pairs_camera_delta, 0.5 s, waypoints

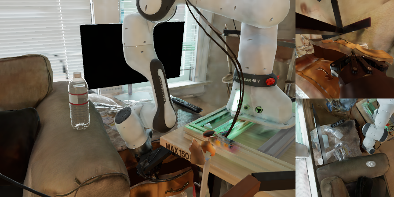R 35 328 1010, 35 79 50, -80 53 -27, 0. Camera 781, 0 -93 -36

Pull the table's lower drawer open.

position x=+24 y=+45 z=-49 rotation rx=-16.7 ry=-2.3 rz=-7.0
